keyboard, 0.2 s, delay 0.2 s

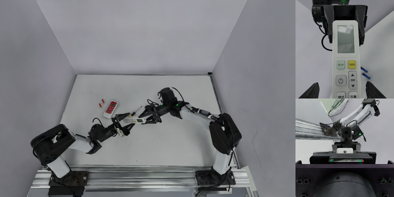R -26 747 372, -90 18 -39, -38 -78 50, 35. L -96 783 390, 84 -7 54, 37 79 -48, 68. Camera 964, 0 83 56, 100 0 0

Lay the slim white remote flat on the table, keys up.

R> x35
